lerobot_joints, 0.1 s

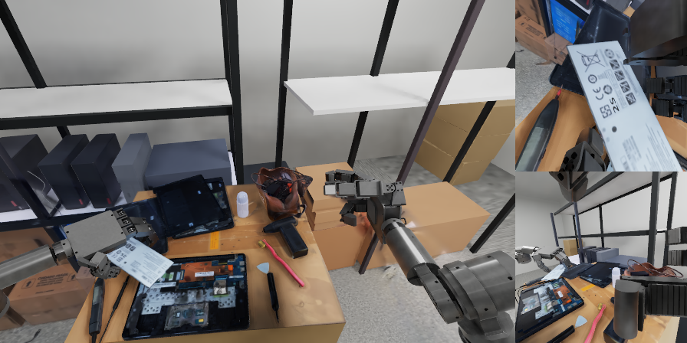R joints -87 95 -142 135 122 78 112, 502 -179 264, 30 95 1, -73 22 64, 124, tips -61 -28 152, -102 -168 146, -78 -190 142, -6 -90 64. L joints -84 -48 -97 97 -118 -48 -85, 472 357 66, 2 5 -100, 93 -36 0, 74, tips -57 71 136, -79 166 130, -47 172 130, -11 105 33. Torso joints 257. Base. Camera 54 1 646, 81 -1 -58, -1 -100 0
{"right_j1.pos": -87.5, "right_j2.pos": 95.2, "right_j3.pos": -141.6, "right_j4.pos": 134.7, "right_j5.pos": 122.2, "right_j6.pos": 77.6, "right_j7.pos": 111.7, "right_grip.pos": 100, "right_thumb_x.pos": -60.5, "right_thumb_y.pos": -28.1, "right_thumb_z.pos": 151.9, "right_index_x.pos": -102.0, "right_index_y.pos": -168.3, "right_index_z.pos": 146.2, "right_middle_x.pos": -78.2, "right_middle_y.pos": -189.6, "right_middle_z.pos": 142.4, "right_ring_x.pos": -5.7, "right_ring_y.pos": -90.1, "right_ring_z.pos": 63.6, "left_j1.pos": -84.3, "left_j2.pos": -48.0, "left_j3.pos": -97.5, "left_j4.pos": 97.3, "left_j5.pos": -117.9, "left_j6.pos": -47.8, "left_j7.pos": -85.4, "left_grip.pos": 58, "left_thumb_x.pos": -57.0, "left_thumb_y.pos": 71.5, "left_thumb_z.pos": 136.4, "left_index_x.pos": -79.4, "left_index_y.pos": 166.1, "left_index_z.pos": 130.4, "left_middle_x.pos": -47.2, "left_middle_y.pos": 172.1, "left_middle_z.pos": 130.1, "left_ring_x.pos": -11.0, "left_ring_y.pos": 105.1, "left_ring_z.pos": 32.7, "t1.pos": 256.9, "forward.pos": 0.0, "left.pos": 0.0, "turn_left.pos": 0.0}

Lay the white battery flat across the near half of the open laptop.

{"right_j1.pos": -87.5, "right_j2.pos": 95.2, "right_j3.pos": -141.6, "right_j4.pos": 134.7, "right_j5.pos": 122.2, "right_j6.pos": 77.6, "right_j7.pos": 111.7, "right_grip.pos": 100, "right_thumb_x.pos": -60.5, "right_thumb_y.pos": -28.3, "right_thumb_z.pos": 151.9, "right_index_x.pos": -102.2, "right_index_y.pos": -168.7, "right_index_z.pos": 146.1, "right_middle_x.pos": -78.6, "right_middle_y.pos": -190.2, "right_middle_z.pos": 142.2, "right_ring_x.pos": -5.7, "right_ring_y.pos": -90.1, "right_ring_z.pos": 63.9, "left_j1.pos": -82.4, "left_j2.pos": -48.3, "left_j3.pos": -97.6, "left_j4.pos": 101.2, "left_j5.pos": -115.4, "left_j6.pos": -43.9, "left_j7.pos": -88.3, "left_grip.pos": 52, "left_thumb_x.pos": -57.2, "left_thumb_y.pos": 70.8, "left_thumb_z.pos": 136.8, "left_index_x.pos": -79.4, "left_index_y.pos": 166.0, "left_index_z.pos": 130.4, "left_middle_x.pos": -47.2, "left_middle_y.pos": 172.0, "left_middle_z.pos": 130.1, "left_ring_x.pos": -11.1, "left_ring_y.pos": 105.1, "left_ring_z.pos": 32.3, "t1.pos": 256.9, "forward.pos": 0.0, "left.pos": 0.0, "turn_left.pos": 0.0}
